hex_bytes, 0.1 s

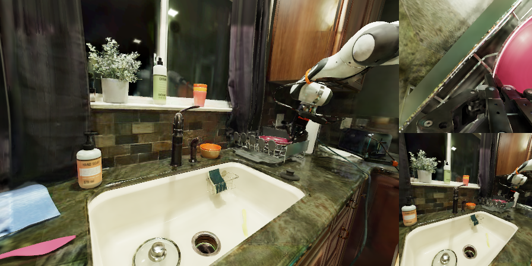R 565 192 936, -26 97 1, -95 -26 17, 3. Camera 309, 1 19 98, 100 -7 0

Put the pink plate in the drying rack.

8008008008038077FEFF4
